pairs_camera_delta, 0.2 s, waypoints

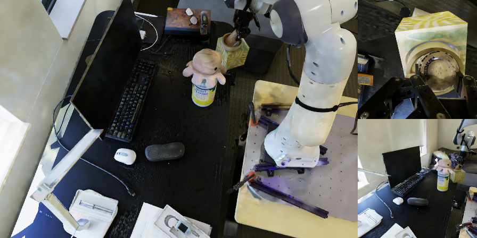R 267 -389 1278, -13 45 88, 20 88 -43, 44. Camera 1161, -1 -44 -90

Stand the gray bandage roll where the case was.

position x=+8 y=-11 z=-23 rotation rx=-0.3 ry=+0.3 rz=-0.1 grip=-39
